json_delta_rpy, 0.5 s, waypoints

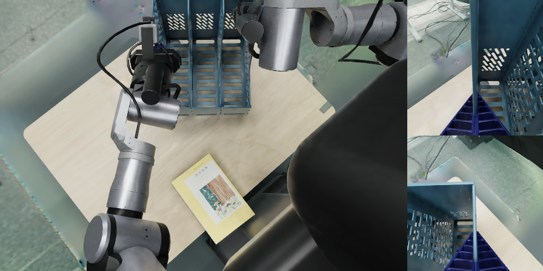R 411 -289 266, 50 -41 -77, -64 -77 0, 3. L 541 -75 178, 63 -53 -57, -64 -77 1, 3. Camera 170 86 978, 13 -11 -99, -65 -76 0

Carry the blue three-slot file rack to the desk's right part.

{"right": {"position": {"x": -11.7, "y": -10.3, "z": -32.3}, "rotation": {"roll": -0.1, "pitch": 0.0, "yaw": -3.0}, "grip": 0.00}, "left": {"position": {"x": 3.0, "y": -17.2, "z": -31.7}, "rotation": {"roll": 0.5, "pitch": 0.1, "yaw": -3.1}, "grip": 0.00}}
